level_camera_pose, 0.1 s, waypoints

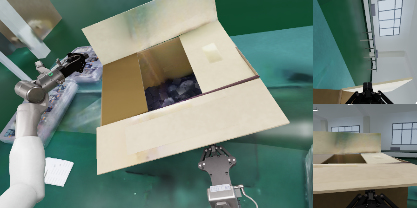R -14 488 263, -3 -19 98, 100 1 3, 0. L -447 404 703, 52 17 83, 17 -98 10, 0. Camera 759, -25 73 64, 95 32 0
R496622316497481598600501503000 L388601426552517583517402510000

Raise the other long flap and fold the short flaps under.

R496609318496480598600501504000 L392600433553517583512401512000
